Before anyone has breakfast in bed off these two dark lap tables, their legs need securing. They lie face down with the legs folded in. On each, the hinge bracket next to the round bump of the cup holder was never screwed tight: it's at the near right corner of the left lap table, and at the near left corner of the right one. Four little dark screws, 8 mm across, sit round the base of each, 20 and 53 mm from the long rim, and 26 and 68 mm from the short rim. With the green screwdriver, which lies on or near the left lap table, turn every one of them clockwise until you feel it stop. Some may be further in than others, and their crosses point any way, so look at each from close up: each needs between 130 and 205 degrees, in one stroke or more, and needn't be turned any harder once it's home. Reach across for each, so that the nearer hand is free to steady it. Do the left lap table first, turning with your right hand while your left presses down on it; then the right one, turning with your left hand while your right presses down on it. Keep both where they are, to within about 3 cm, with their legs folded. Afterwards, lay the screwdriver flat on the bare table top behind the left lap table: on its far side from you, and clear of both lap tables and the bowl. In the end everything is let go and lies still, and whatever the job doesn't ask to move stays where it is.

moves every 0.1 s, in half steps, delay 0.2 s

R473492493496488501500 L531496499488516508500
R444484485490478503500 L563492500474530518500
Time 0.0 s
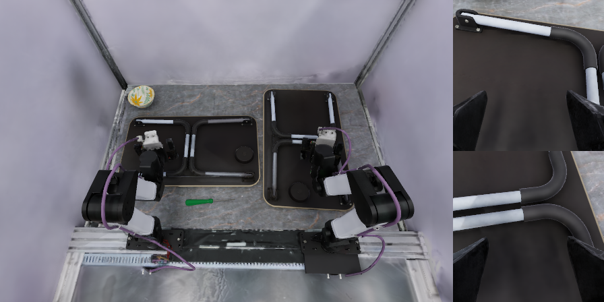C562 R585725374529535589596485475088 L422720377488524596599495514088

R420474477487468504500 L589482497466544525500
R405466474487462504500 L604472499463554530500
R408472469482460503500 L601490481455556532500
R410480464480462502500 L597514461447558534500
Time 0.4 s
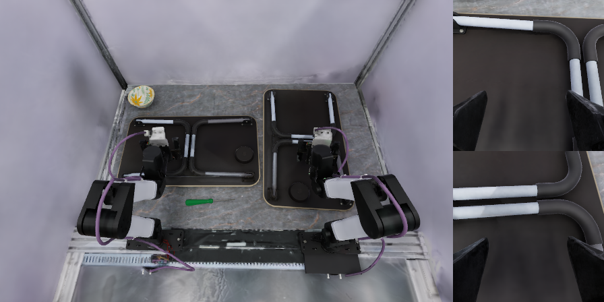C562 R578723371520539590598485485088 L430717377497531595600502502088

R413480459480460502500 L592520444446560537483
R414478454480460502500 L589512434450562535483
R418480449480460502500 L582502424456562534462
R419480444480460502500 L578498419457564531474
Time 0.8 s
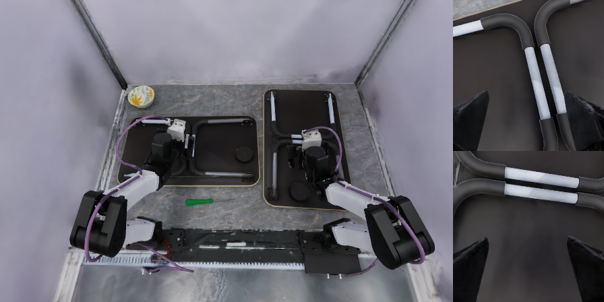C562 R567720366504546589599485503088 L443715376514548587597512478084

R425484436480460502500 L571498408459564531482
R429486429480460502500 L565498402461564530500
R436490425480460502500 L556500392463566530500
R438490422480460502500 L548502386462566528500
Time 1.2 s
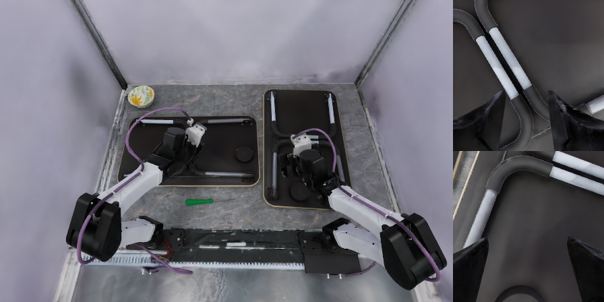C562 R554719356484555582596488527088 L457714365530569566581519444047

R445494418480462502500 L538500381464568525500
R448496415480462502500 L533498378463568523500
R458498412482462501500 L521498373465568523500
R463502411479462500500 L514496369464566521500
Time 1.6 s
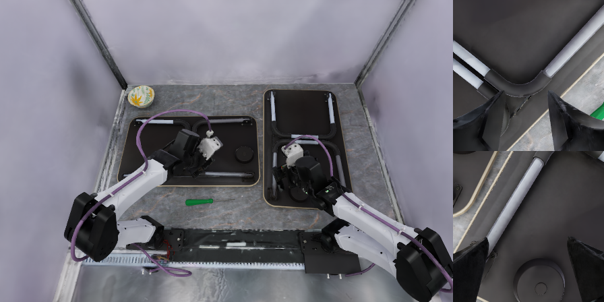C562 R545719344468563571588492546088 L465715351536584542556517419047

R471506406479464500500 L503496366466566520500
R476514403479462498500 L498492365466564518500
R486510429483474499500 L497486403474548512500
R493510456487484498500 L497484440483530505500
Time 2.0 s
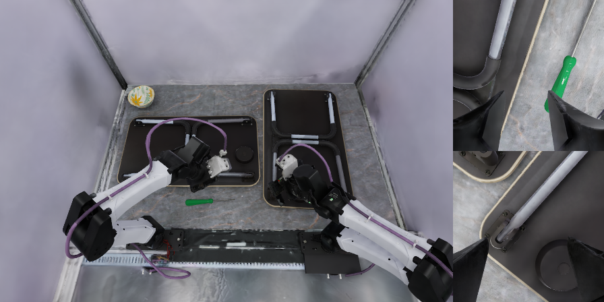C562 R540720331456568559578496562088 L467717334534593517527507404047

R502510479491494496500 L498484471489514499500
R500508487495498497500 L501484483493508498500
R500502492 L502484487494506495500
R498502494 L505484488496506495500
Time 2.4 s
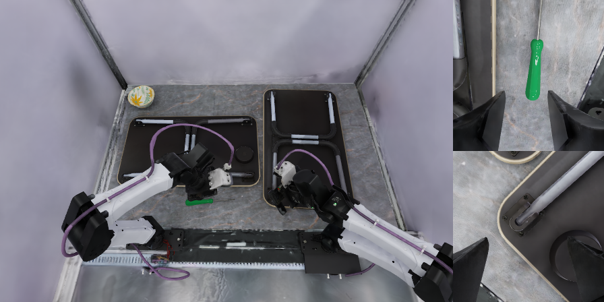C562 R539720325451570552573499569088 L467717326531595505513501401047

R499502496 L504486493496504495500
L503490495
L501494498
hold
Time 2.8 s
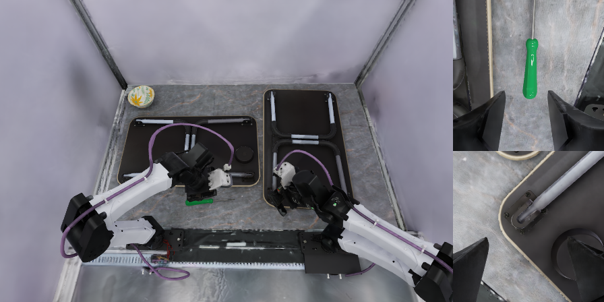C562 R539721324452571551572499570088 L467715324532595502510499401047

hold
hold
hold
hold
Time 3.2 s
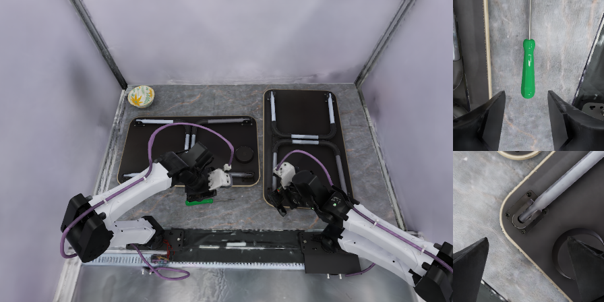C562 R539721324451571550572500569088 L467715324533594501509498400047

hold
R478488519500498500500
R456476536
R455472538
R437462554506496507500
R429460563512496511500
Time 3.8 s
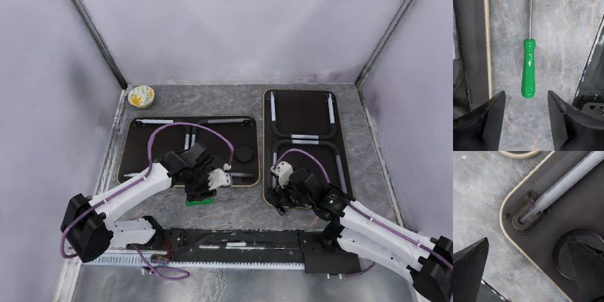C562 R537722325454575547572500570088 L467715324533594501510498400047

R437458556512496513500
R434468559512496513500
R440476553512496513500
R437482556512496511500
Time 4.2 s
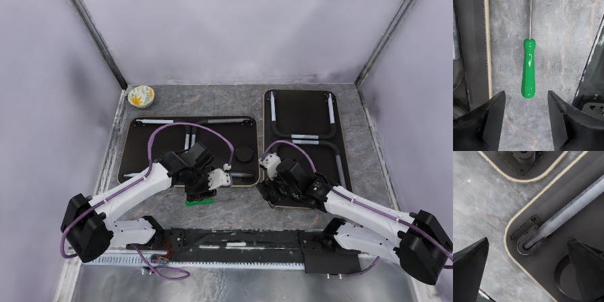C562 R531722330455577545571500570088 L467715324533594501510498400047

R449478546512496511500
R454476541514496511500
R455476538514496511500
R457480538513496509500
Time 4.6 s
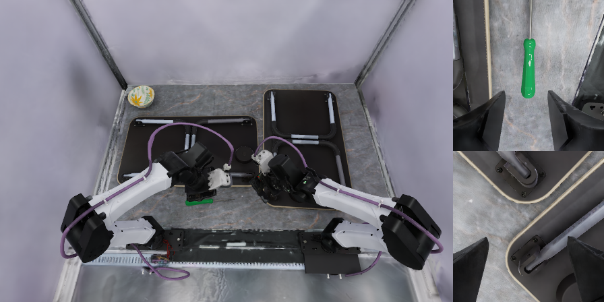C562 R525724335454577545571501571088 L467715324533594501510498400047

R460484535511498509500
R466480533511498509500
R466478533511498509500
R466478533511498509500
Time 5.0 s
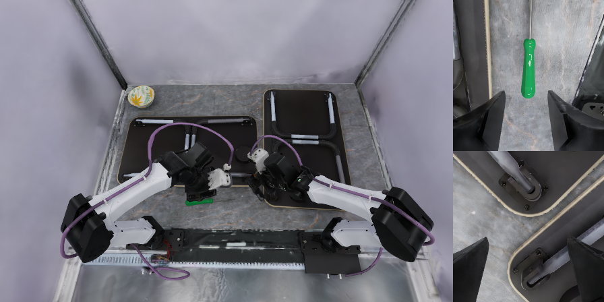C562 R522725337453576545570501571088 L467715324533594501510498400047

R466480533511498509500
R470480527510498507500
R474476524510498507500
R478472523510498507500
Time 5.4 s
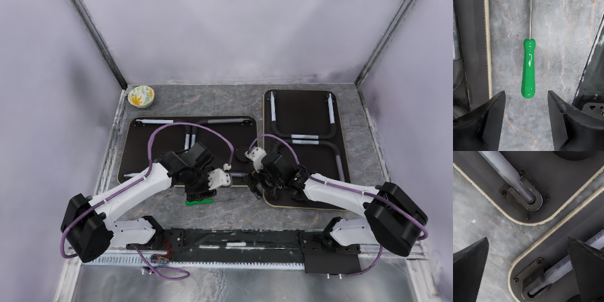C562 R520726339453576545570501571088 L467715324533594501510498400047

R480472523510498507500
R481474520509498508500
R484478517508498506500
R491486511506498505500
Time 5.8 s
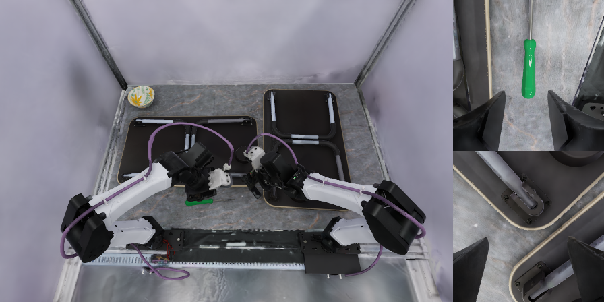C562 R518725340451574546570501572088 L467715324533594501510498400047

R498496507
hold
hold
R504502501
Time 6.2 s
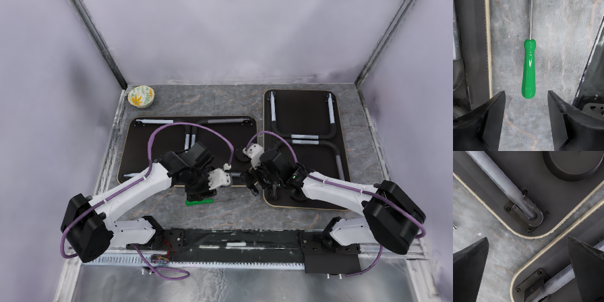C562 R516723342449571548569501572088 L467715324533594501510498400047

R504502499
R502504499
R501502498
R501502498
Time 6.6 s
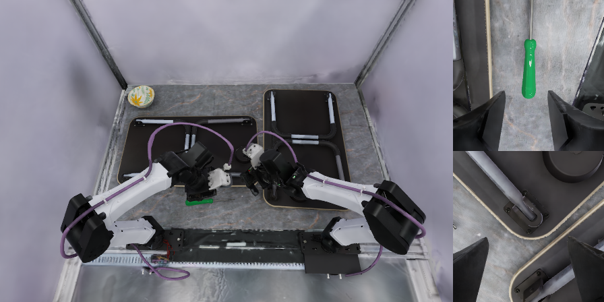C562 R516723342449571548569500572088 L467715324533594501510498400047

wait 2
R496488514490514515500
R488472531482528532500
R482458545474540547500
R476446555471546558500
R472440554469546563500
R472436554468544568500
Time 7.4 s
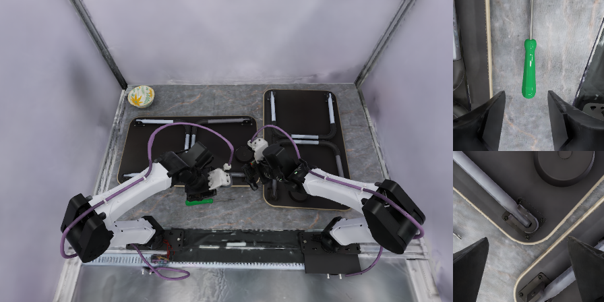C562 R516720346447569549576513564088 L467715324533594501510498400047

R475432557466544568500
R478430559464542571500
R484426561465540573490 L516514499500500508500
R489426562465538573490 L533528499502502514500
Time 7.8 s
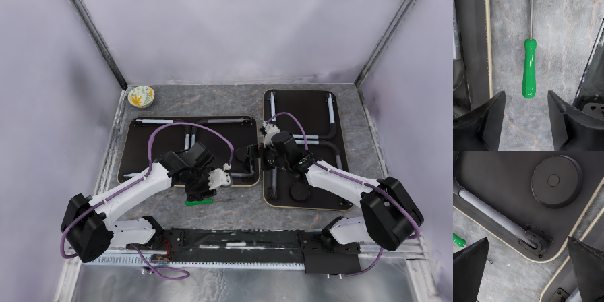C562 R515714354441561553581539545088 L467715324533594501510498400047

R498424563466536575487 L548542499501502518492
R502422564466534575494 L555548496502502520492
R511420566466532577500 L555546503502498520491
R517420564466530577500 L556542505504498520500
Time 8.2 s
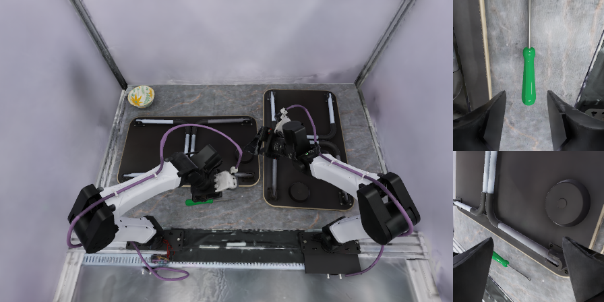C562 R516705365435549558568571516075 L472719324526597500507498400042

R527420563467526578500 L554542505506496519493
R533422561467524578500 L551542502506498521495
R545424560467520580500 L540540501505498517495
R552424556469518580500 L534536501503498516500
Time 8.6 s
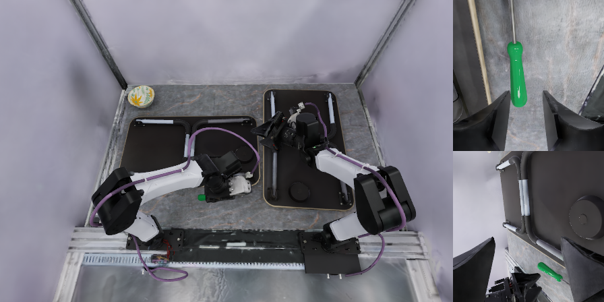C562 R521698375431537562542591492073 L480725324516599501506500400034

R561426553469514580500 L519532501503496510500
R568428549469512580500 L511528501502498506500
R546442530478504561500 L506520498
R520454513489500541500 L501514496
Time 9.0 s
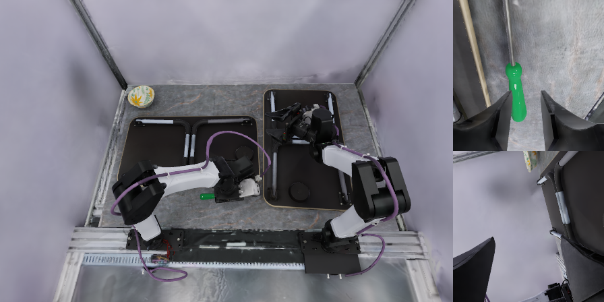C562 R531692385430523567506596473073 L486730325509600502506502400031

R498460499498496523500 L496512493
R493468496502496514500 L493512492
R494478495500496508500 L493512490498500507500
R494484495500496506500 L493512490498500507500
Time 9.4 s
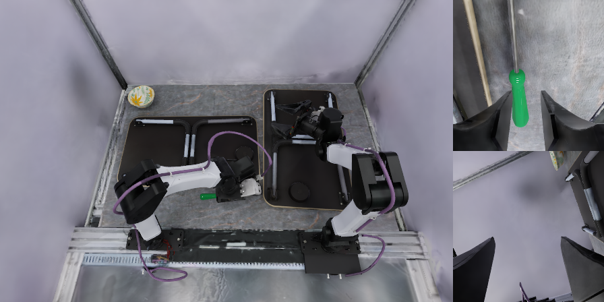C562 R537688388428514568487593466073 L487731326510599504506503400031

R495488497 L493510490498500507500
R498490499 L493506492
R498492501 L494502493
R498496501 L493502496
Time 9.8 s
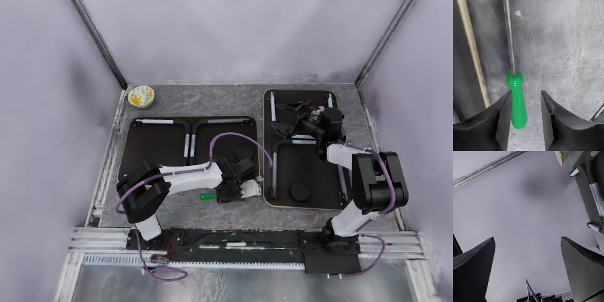C562 R536686388427513567484592465073 L487732325509600503506503400031

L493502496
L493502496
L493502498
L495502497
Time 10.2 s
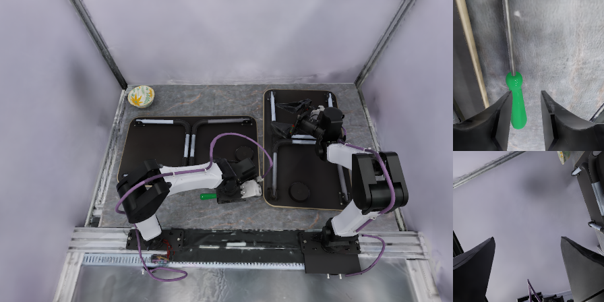C562 R536685388427512567484593466073 L487732325509600503507503400031

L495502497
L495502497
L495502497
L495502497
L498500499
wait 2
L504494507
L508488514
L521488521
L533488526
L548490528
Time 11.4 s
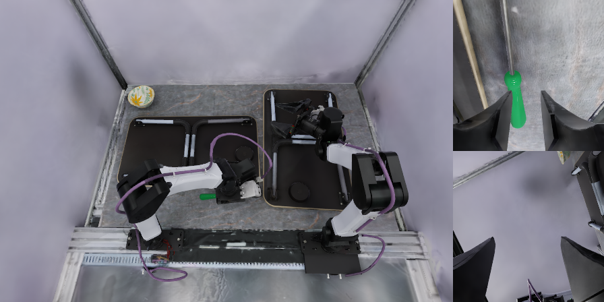C562 R536685388427512567484593466073 L486733325507600502507502400031

L551494525503500495500
L541494519503500495500
L536496517
L535496513
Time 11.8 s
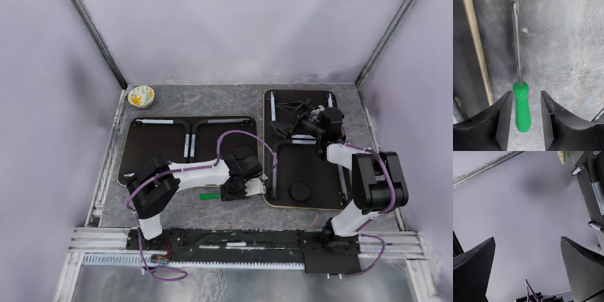C562 R536685388427512567484593466073 L490733327506600502507502400031

L537496512502498493500
L534494511502498493500
L532494511502498493500
L537494512502498493500
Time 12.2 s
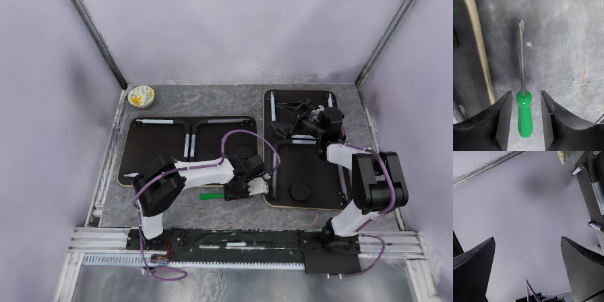C562 R536685388427512567484593466073 L493734328505600501507501400031

L541494511502498493500
L538496510502500493500
L531494508502500493500
L526492509502500493500
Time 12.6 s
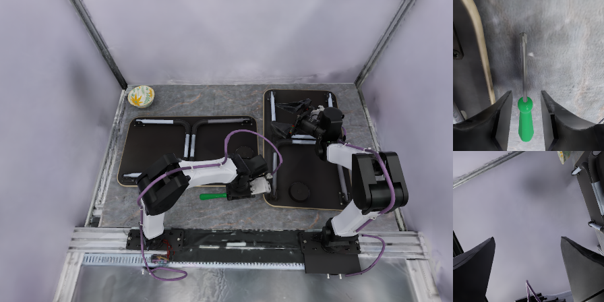C562 R536685388427512567484593466073 L495735329505600501507501400031

L524490510502498493500
L524488510504498493500
L524488510502498493500
L524490510502500493500
L521490508502500493500
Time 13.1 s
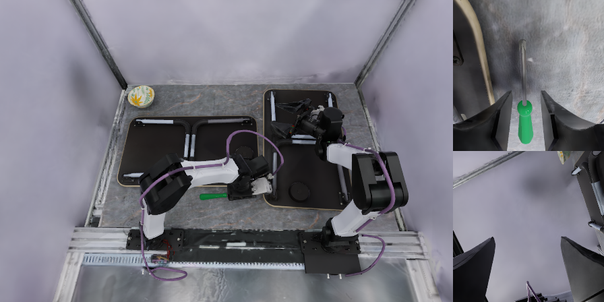C562 R536685388427512567484593466073 L496735329505600501507501400031

L511496503
L504500499
hold
hold
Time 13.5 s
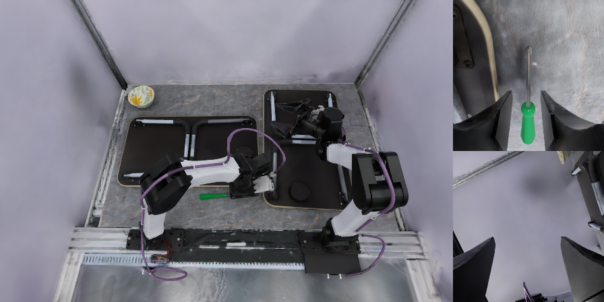C562 R536685388427512567484593466073 L498734330507600502508502400031

L499504498498500501500
L499510496
L497514497497500503500
L497516497
L494518495497500505500
L496516495
L497516497497500505500
L495518497
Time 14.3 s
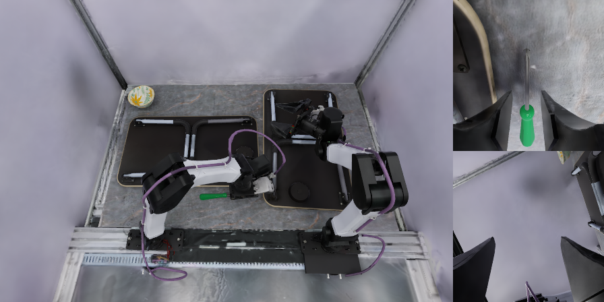C562 R536685388427512567484593466073 L497736329505600501508501400031

L495518497497500505500
L493518498
L500500500500500500500
hold
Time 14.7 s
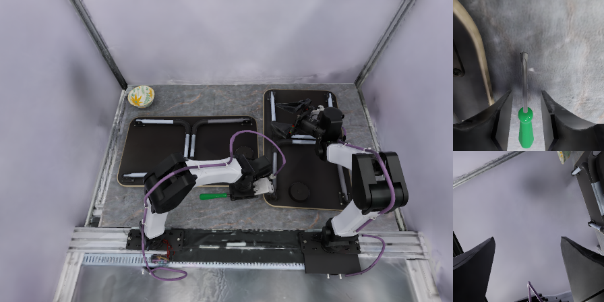C562 R536685388427512567484593466073 L497737329504600501507500400031

L500498500
hold
L500498500500500500470
L500498500500500500470
L500500500500500500481
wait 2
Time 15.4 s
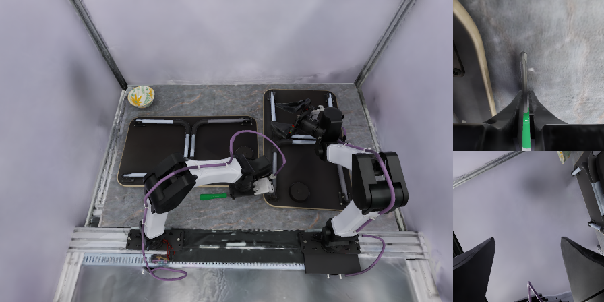C562 R536685388427512567484593466073 L497737329504600501507500400005

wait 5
L507472504504500493496
L512446507510500483496
L520420511512500476496
L525398516516498468496
L517396524504488470496
L511408530490478474496
L499426540469464480496
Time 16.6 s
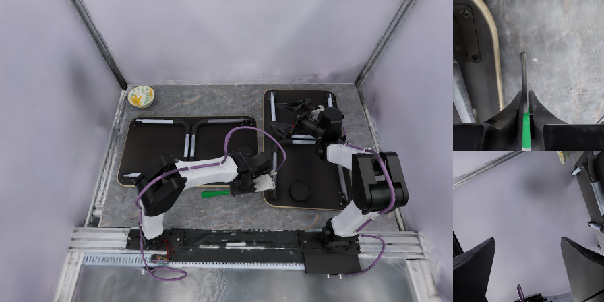C562 R536685388427512567484593466073 L500729330513599505508504400005

L483438549454452486496
L476448547444444487496
L474460539440442488496
L473466529439440484496
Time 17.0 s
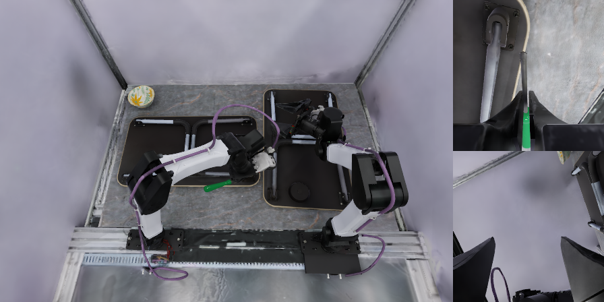C562 R536685388427512567484593466073 L501717339525597499526493404005

L477458528440438480496
L484452532444436473496
L490448538447434468496
L495450539451434462496
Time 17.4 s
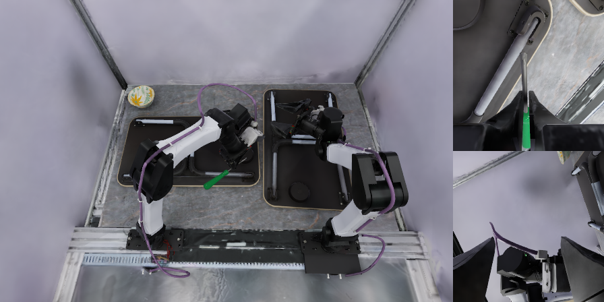C562 R536685388427512567484593466073 L498713347533594487549471418005

L500450542455434459496
L505450546459434454496
L511448553466434449496
L512448557474432445496
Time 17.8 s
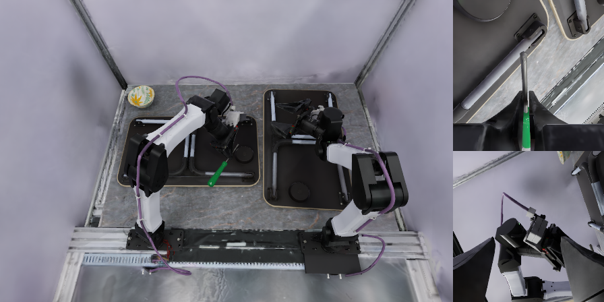C562 R536685388427512567484593466073 L494707356553583484569447451005

L514436561481432441496
L516420568494430437496
L519410578502430435496
L520410584509432433496
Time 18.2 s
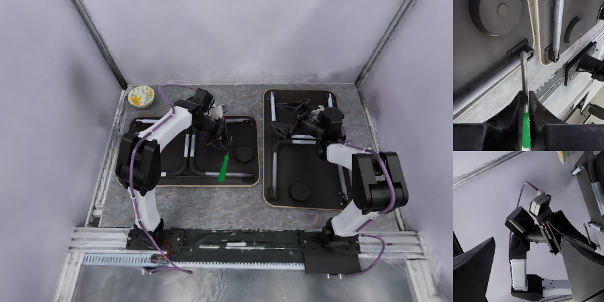C562 R536685388427512567484593466073 L493707364570571494570430487005

L519410588514432433496
L516412591520432434496
L513408594527430436496
L507404602536426439496
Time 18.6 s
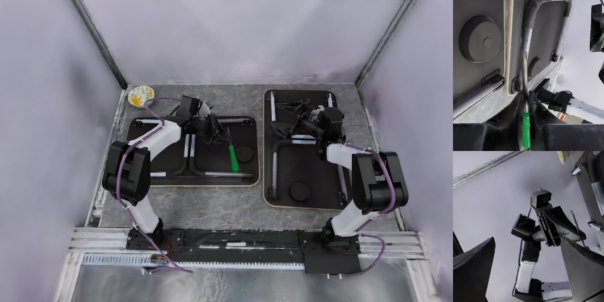C562 R536685388427512567484593466073 L495704372582553521552415512005

L504398605543422442496
L501392604550420444496
L501392598553420447496
L497404597556420448496
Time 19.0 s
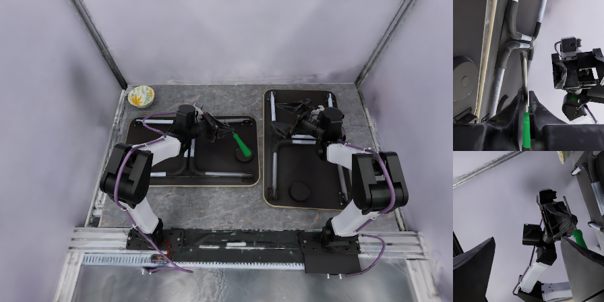C562 R536685388427512567484593466073 L496701383578534552528406521005

L488418595555418453496
L479424592557416454496
L471416586560414455496
L465406564552432464496
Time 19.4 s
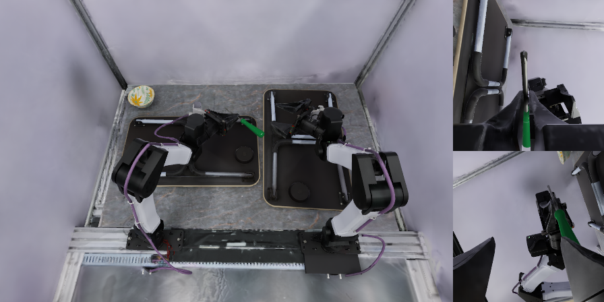C562 R536685388427512567484593466073 L501697395561511579507401508005

L463394544545452468496
L457392523536470475496
L466404512531482478496
L473424506525488484496
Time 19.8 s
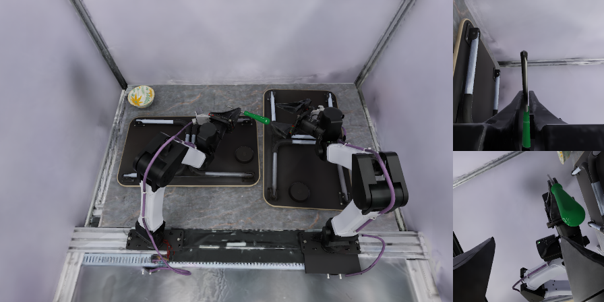C562 R536685388427512567484593466073 L502697403539496592499400496005

L478432504521490486496
L484440503519492488496
L487448500516496491496
L491458498512498492496
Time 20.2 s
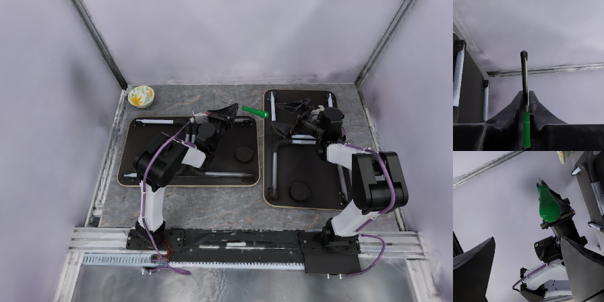C562 R536685388427512567484593466073 L500693404534490593496401491005

L495474497507500496496
L496482499
L498488499
L499492498
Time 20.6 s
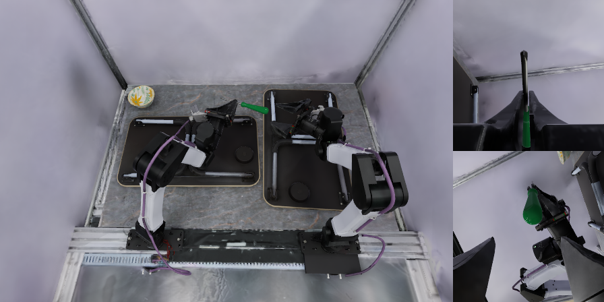C562 R536685388427512567484593466073 L499688404531483593492402484005

L499496498
hold
L502506499
L502508499
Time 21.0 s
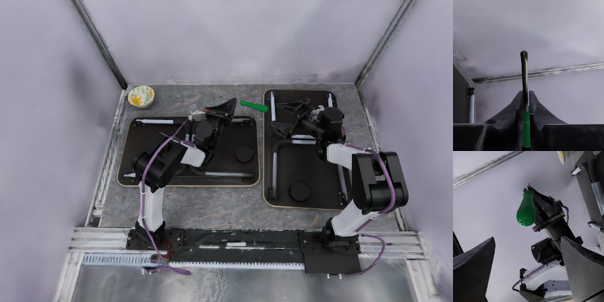C562 R536685388427512567484593466073 L499686404531481593491402483005

L502508499
L502508499
L502506499
L502506499
L502508499
L502508499
L502506499
L502506499
L500506500
L500504500
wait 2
